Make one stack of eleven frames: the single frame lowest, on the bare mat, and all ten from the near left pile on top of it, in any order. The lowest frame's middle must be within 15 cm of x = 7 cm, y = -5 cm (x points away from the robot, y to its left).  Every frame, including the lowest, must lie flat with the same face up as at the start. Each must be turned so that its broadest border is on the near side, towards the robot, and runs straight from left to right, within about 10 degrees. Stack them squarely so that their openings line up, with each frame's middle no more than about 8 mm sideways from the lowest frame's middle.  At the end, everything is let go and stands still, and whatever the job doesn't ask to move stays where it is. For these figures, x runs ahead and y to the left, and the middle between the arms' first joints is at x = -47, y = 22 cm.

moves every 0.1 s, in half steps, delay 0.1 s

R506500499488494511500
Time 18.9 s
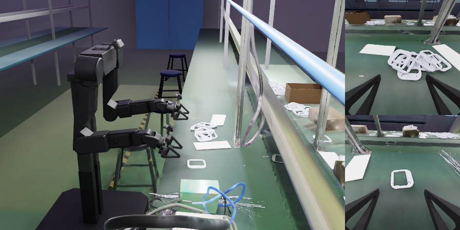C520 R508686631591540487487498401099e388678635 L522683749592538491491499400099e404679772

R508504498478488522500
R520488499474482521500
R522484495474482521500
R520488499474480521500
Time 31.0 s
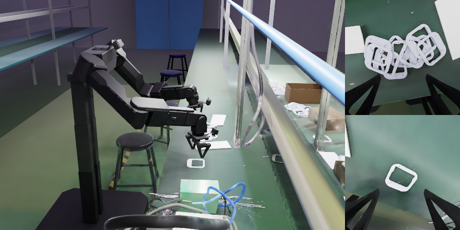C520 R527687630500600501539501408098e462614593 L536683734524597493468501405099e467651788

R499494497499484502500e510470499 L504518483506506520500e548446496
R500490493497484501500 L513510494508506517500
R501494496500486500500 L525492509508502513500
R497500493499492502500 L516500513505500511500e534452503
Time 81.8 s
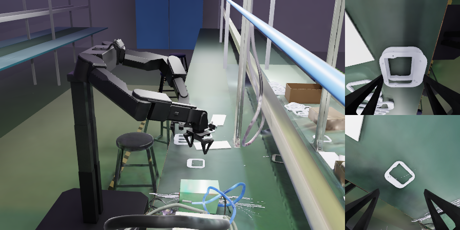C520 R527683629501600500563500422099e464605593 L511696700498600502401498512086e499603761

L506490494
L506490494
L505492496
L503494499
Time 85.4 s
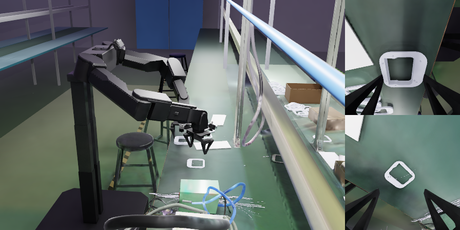C520 R527683629501600500563500422099e464605593 L511699698498600501401498510086e498606760

hold
hold
L500500500500500500515
L500500500500500500515
L500500500500500500511
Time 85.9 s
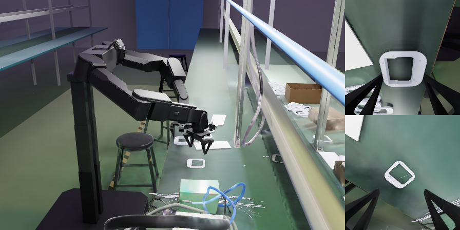C520 R527683629501600500563500422099e464605593 L511699699498600501401498510094e498606760

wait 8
L502494501
L503488499
L503480499
L504474498
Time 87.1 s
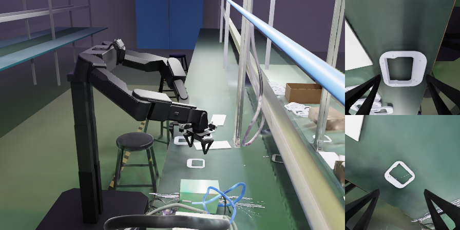C520 R527683629501600500563500422099e464605593 L511699699498600502401498510099e498605760

L505462496
L507450497
L525450521495506497500
L539452543492514497500
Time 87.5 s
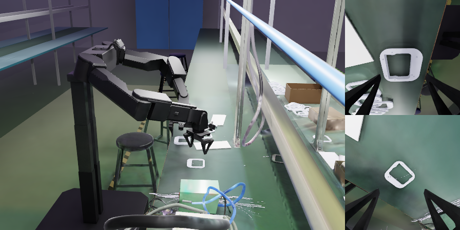C520 R527683629501600500563500422099e464605593 L510695700497600503401497512099e499603761

L548458551493510496500
L553466554495508497500e494478549
L553474554495512497500e493484543
L553476547492504497500
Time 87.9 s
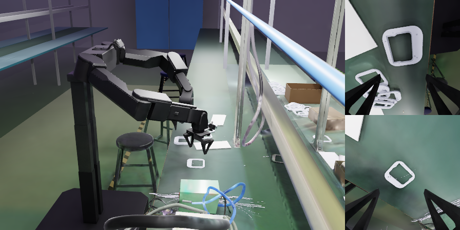C520 R527683629501600500563500422099e464605593 L516690709497600500403497526099e498598769

L555478555493506496500
L561474557493510493500
L559474553494504494500
L560476554494504494500
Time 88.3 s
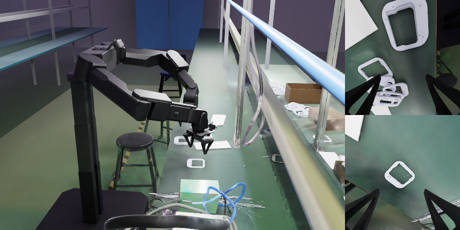C520 R527683629501600500563500422099e464605593 L522690719496600496406498535099e497596774

L560478554493510496500
L558476550493506496500
L563476553493504493500
L561478557493510493500
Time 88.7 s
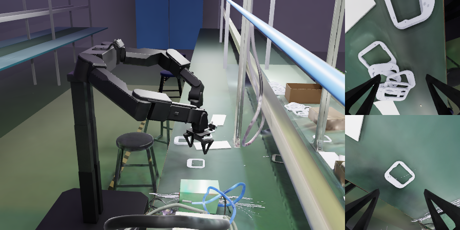C520 R527683629501600500563500422099e464605593 L530690730496600494411500545099e496595777

L552478551493504496500
L554480552493504496500e495494518
L558484557493512493500e497492512
L547488545491502496500
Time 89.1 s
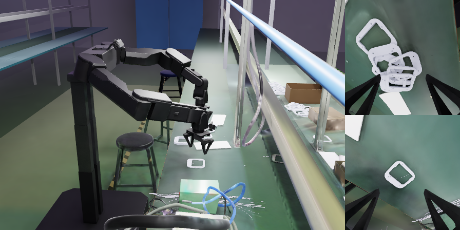C520 R527683629501600500563500422099e464605593 L539689740497599490416503554099e496594779

L538496551498506496500
L539498550496508495500
L541494546499504494500
L535492538501504496500
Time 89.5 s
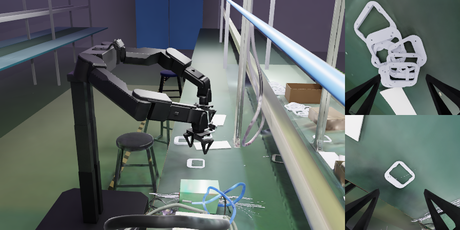C520 R527683629501600500563500422099e464605593 L544691748497599485420506560099e496594779

L528490523
L519496503
L514502490e499510497
L509508489e499514497
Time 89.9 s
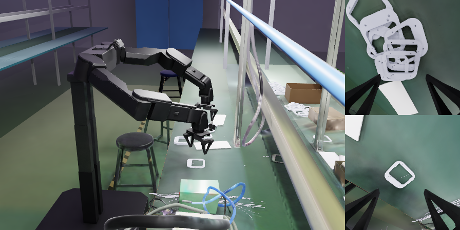C520 R527683629501600500563500422099e464605593 L548692754498599487421506561099e496595778

L504512483493498500500
L499510487
L502508487
L504508486
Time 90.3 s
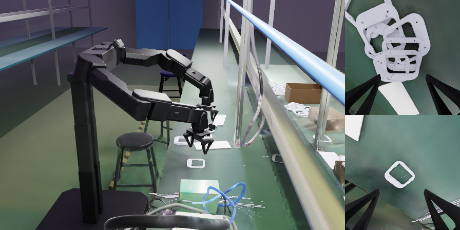C520 R527683629501600500563500422099e464605593 L548693754498599487421507561099e496597777

L502512487
L499508487
L502502489
L504498491
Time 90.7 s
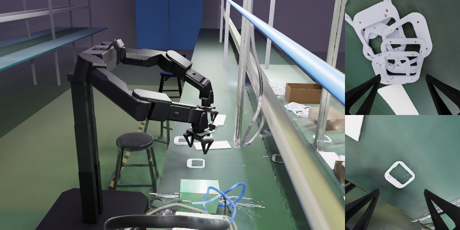C520 R527683629501600500563500422099e464605593 L548695753498599487421507561099e496598777

L504498491
L502498489
L502498489
L502498489
L501500491
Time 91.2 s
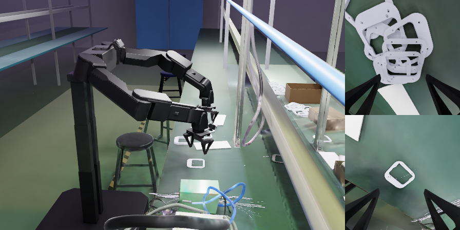C520 R527683629501600500563500422099e464605593 L549695753499599486421507561099e496598777

L501500496
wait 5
L497506501
L497512501
L496516499
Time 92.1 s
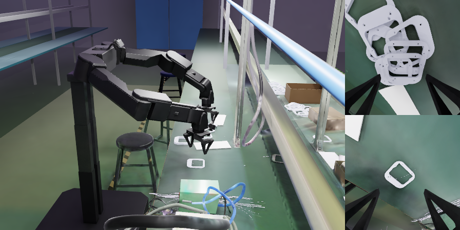C520 R527683629501600500563500422099e464605593 L549695752499599485421508561099e496598776

L498514499
L501512496
L502508497
L501504498
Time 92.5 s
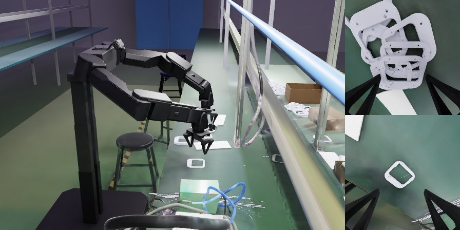C520 R527683629501600500563500422099e464605593 L548698752498599485421508561099e496600776

hold
hold
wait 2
L503500499500500500481
L500500500500500500481
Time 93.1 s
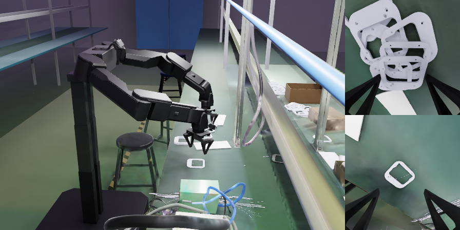C520 R527683629501600500563500422099e464605593 L548698752499599485421508560095e496600775

L501500503502500501491
L499500502499500502494
L502500501500500500494
L500500500500500500494
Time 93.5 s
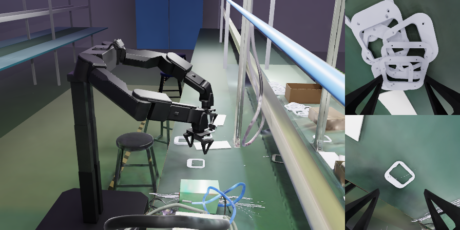C520 R527683629501600500563500422099e464605593 L548698751498599485421508560087e497600775

L499500502500500500504
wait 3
L499490502
L501482503
L502462504
L502446504
L499444490500484500500
L493452474502468501500
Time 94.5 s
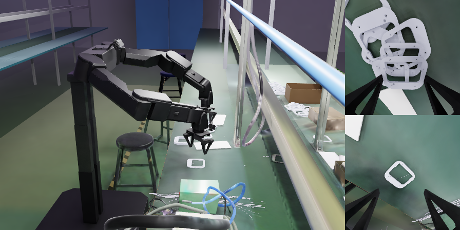C520 R527683629501600500563500422099e464605593 L547694752497599487419505558087e496598777

L484468456499466502500
L479476455498466503500
L470492466498466506500
L469498470501464506500
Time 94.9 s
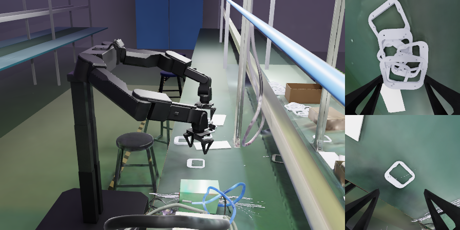C520 R527683629501600500563500422099e464605593 L544687744499599489406502535087e495599782

L474494471501464503500
L472492470501468503500
L466494468502468504500
L465496465502468504500e486526524
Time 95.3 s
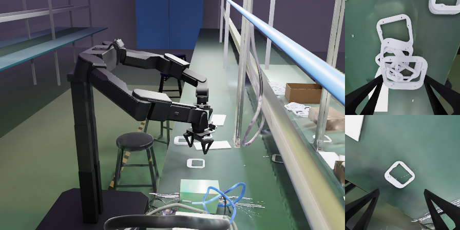C520 R527683629501600500563500422099e464605593 L540686738499600491400500506087e493603786

L460498459499470504500e486530522
L460498455498468503500
L463494459501468503500
L465490458498468503500
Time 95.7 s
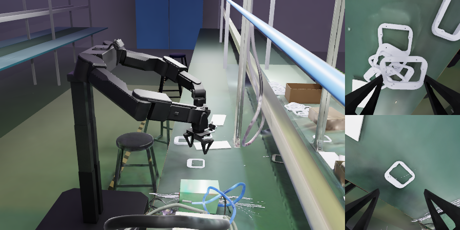C520 R527683629501600500563500422099e464605593 L534687730500600495403498478087e491608789

L464492457499468504500
L464496457501468503500
L462496449499470502500
L458494441498472503500
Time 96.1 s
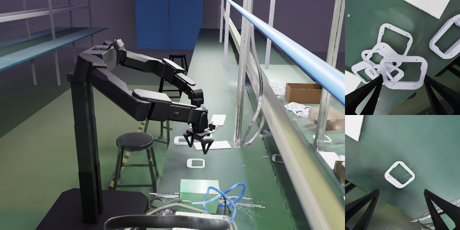C520 R527683629501600500563500422099e464605593 L530686725500600498413499450087e490612789

L458494436496472502500e513502470
L460494440496470502500e515496467
L463496454506474502500
L469488449503472499500
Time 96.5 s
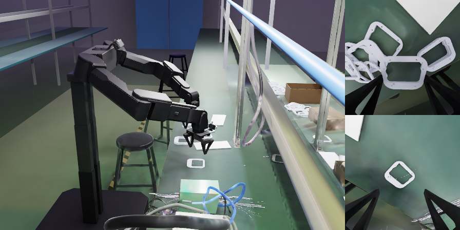C520 R527683629501600500563500422099e464605593 L523687716498600498431498428087e491615784

L467492445501472498500
L463496447500470500500
L460504447500470500500e513504448
L462504449499470502500e514500447
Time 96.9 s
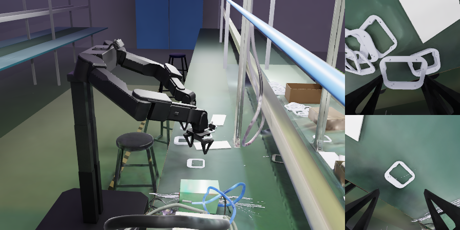C520 R527683629501600500563500422099e464605593 L519687708499600501454500411087e493617775

L466500454506472499500
L475494450502470497500
L471502452501472498500
L472510460500474500500
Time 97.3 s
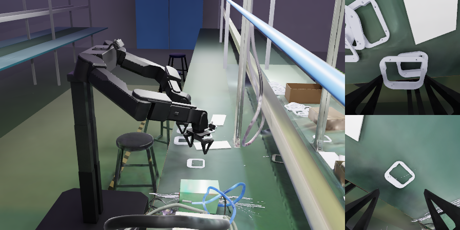C520 R527683629501600500563500422099e464605593 L513687701500600504478504403087e494619765

L478512468499480502500
L492514483499490502500e499508480
L503514495e500500493
L508512503
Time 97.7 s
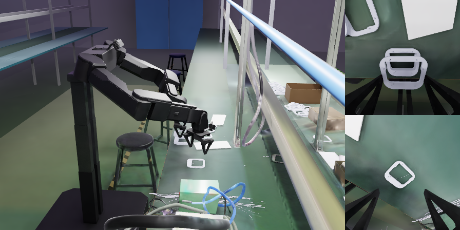C520 R527683629501600500563500422099e464605593 L509690695499600503489503401087e493623759

L508512503
L502510501
L498514499
L501516498
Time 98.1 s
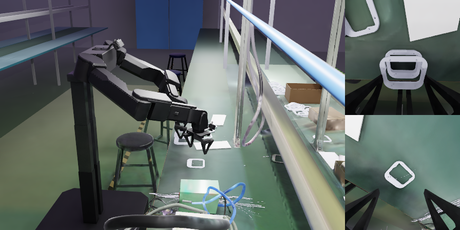C520 R527683629501600500563500422099e464605593 L509692696499600503489503401087e493623759

L500516500
L498510499
L499504497
hold
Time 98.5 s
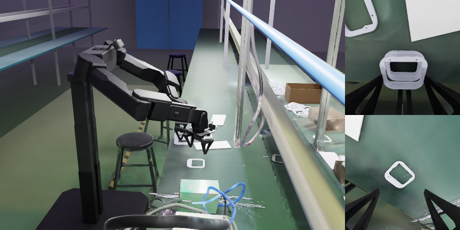C520 R527683629501600500563500422099e464605593 L509694696498600504490503401087e493625759

hold
hold
hold
hold
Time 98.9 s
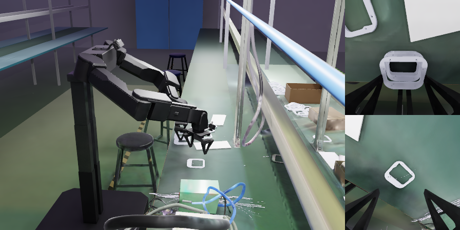C520 R527683629501600500563500422099e464605593 L509694696499600504489503401087e493625759

hold
L499506502498502499500
L501512503
L497512505
L502504508
L506498506
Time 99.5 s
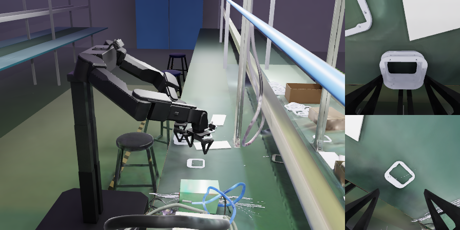C520 R527683629501600500563500422099e464605593 L509696695499600503488503401087e492626759

L506496506
L506496506
L506498506
L507496504
L506498506
L506498506
L504498505
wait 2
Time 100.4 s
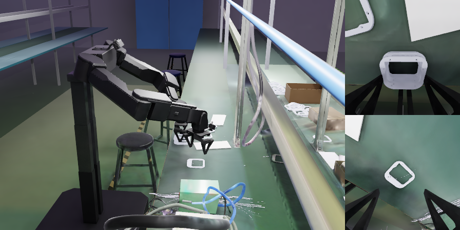C520 R527683629501600500563500422099e464605593 L509696696499600503488503401087e492626759

hold
L503504499
L503510499
L503510502
L499508502
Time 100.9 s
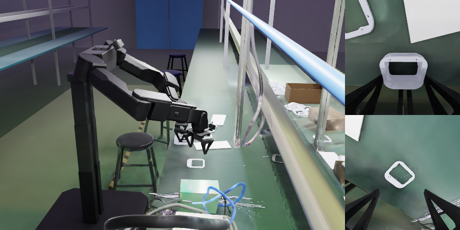C520 R527683629501600500563500422099e464605593 L510696696500600503488503401087e492626759

L496508499
L496508499
L494506501
L494506498
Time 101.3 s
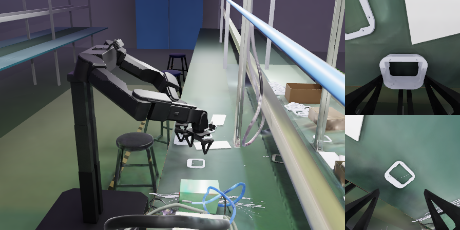C520 R527683629501600500563500422099e464605593 L510697696499600503488503401087e492627759

L497502498
hold
hold
hold
L498500499499500502514
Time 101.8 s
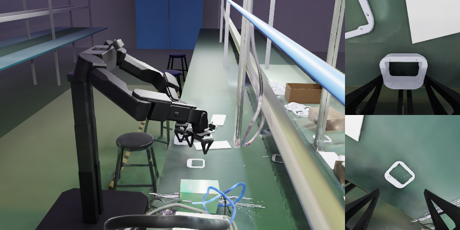C520 R527683629501600500563500422099e464605593 L510697696499600503488503401087e492627759

L500500500499500502514
L500500500500500500510
hold
hold
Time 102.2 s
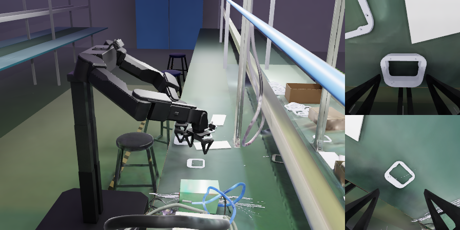C520 R527683629501600500563500422099e464605593 L510697696499600503488502401099e492627759

hold
L500496500
L502490501
L503482499
L506474499
L507462497
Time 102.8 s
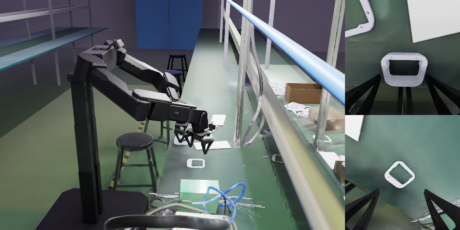C520 R527683629501600500563500422099e464605593 L509697697498600503489503401099e492627759

L509450497
L528452519496492495500
L544464546495478497500
L542474552496476499500
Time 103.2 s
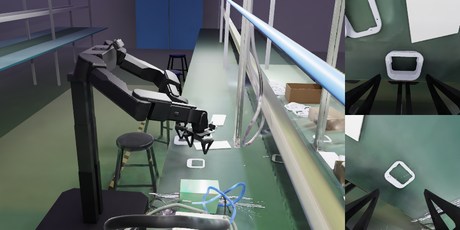C520 R527683629501600500563500422099e464605593 L511691698498600502493502400099e493624761

L545478549496476499500
L546480547496472499500
L542486545496474499500
L547490555497474501500
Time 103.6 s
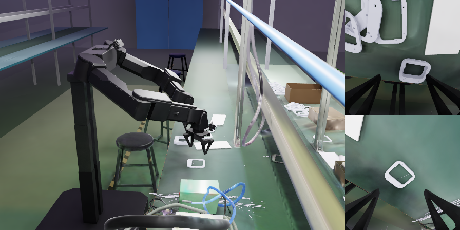C520 R527683629501600500563500422099e464605593 L519688707498600499510499401099e492623769

L546492557496470502500
L539496550497474501500
L539500554498474503500
L539502557497470505500
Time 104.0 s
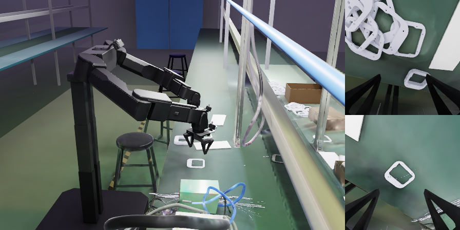C520 R527683629501600500563500422099e464605593 L527686716498600496527497404099e491623774

L538500551497474501500
L539502557496472502500
L541504558497470505500
L538502551498474503500
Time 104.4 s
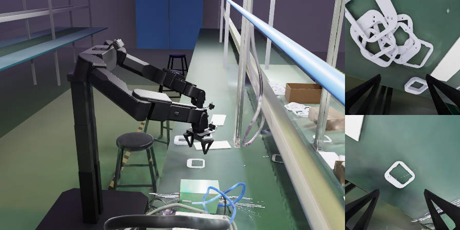C520 R527683629501600500563500422099e464605593 L534687725497600493544495410099e490623778

L539502557498472503500
L545500559496470502500
L540500553498474503500
L540502553497472505500
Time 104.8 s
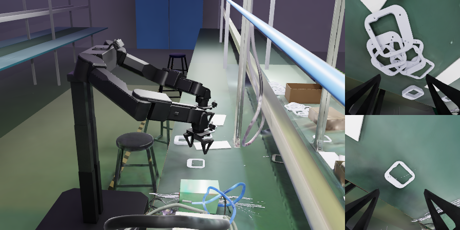C520 R527683629501600500563500422099e464605593 L542688734496600491559495419099e489623779

L549498556496470502500
L543496547497474501500
L540492531496478502500
L541490518494480501500
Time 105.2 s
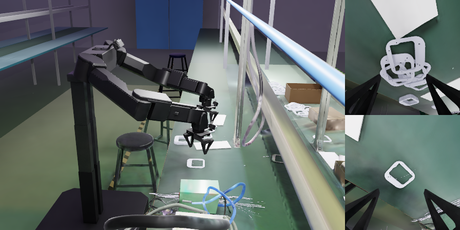C520 R527683629501600500563500422099e464605593 L547691746494599490573497431099e490623779

L540490519496480499500
L533492519497484501500
L523490513497490501500
L517494497
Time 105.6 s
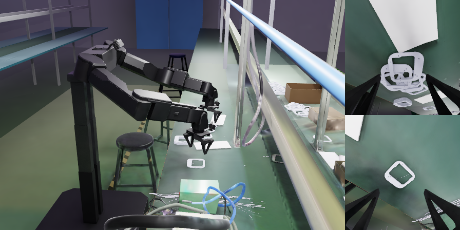C520 R527683629501600500563500422099e464605593 L552693751494599488580498440099e491621776

L513498487
L509500482
L507502483
L506498487
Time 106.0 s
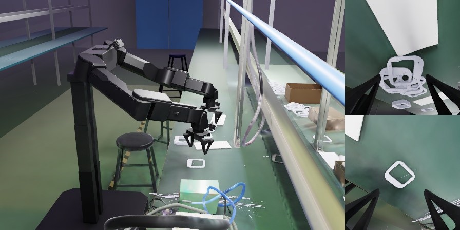C520 R527683629501600500563500422099e464605593 L554695752494599487581497441099e492621774

L506500487
L506504487
L504504483
L503500485
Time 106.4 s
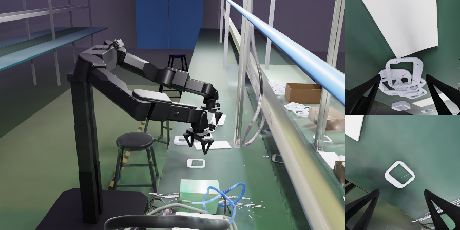C520 R527683629501600500563500422099e464605593 L554696751495599487581497441099e492621773

L502498487
L502498489
L502496489
L502496489
L502496487
L502496489
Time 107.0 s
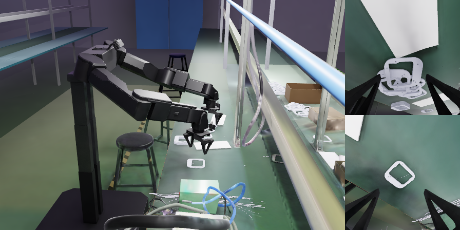C520 R527683629501600500563500422099e464605593 L554696751495599487581496441099e492622772

L503496492
L502496497
hold
hold
